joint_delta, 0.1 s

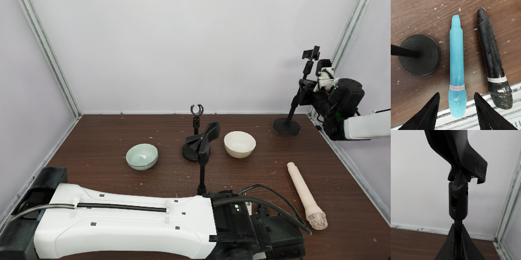R joints 0 113 68 50 -8 1, 578 -378 253, 99 13 9, 13 -99 0, 11. L joints -84 130 113 -63 -20 -62, 105 -76 75, 35 -13 -93, -36 -93 -1, 62. Camera -86 8 581, 77 -1 -63, -1 -100 0

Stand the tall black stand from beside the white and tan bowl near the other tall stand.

R501504501498501502489 L500505502496492499501
